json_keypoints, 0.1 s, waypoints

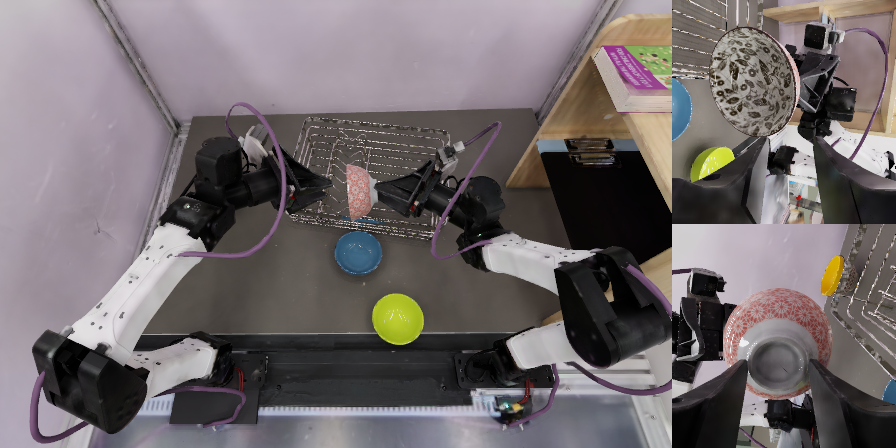R 320 -51 236, 55 84 5, 25 -11 -96, 50. L 286 68 297, 53 -79 -32, -2 -39 92, 35. Camera -110 20 854, 49 3 -87, 0 -100 -4
{"right": {"points": [254.6, -151.0, 229.9, 311.6, -46.9, 269.1, 329.1, -54.6, 201.9]}, "left": {"points": [223.2, 162.7, 334.9, 285.8, 57.5, 322.0, 287.0, 78.7, 271.5]}}

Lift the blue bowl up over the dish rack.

{"right": {"points": [298.9, -153.8, 272.2, 357.4, -53.3, 239.5, 365.2, -68.3, 218.5]}, "left": {"points": [197.9, 147.6, 313.2, 235.5, 38.8, 269.5, 254.9, 74.7, 232.0]}}
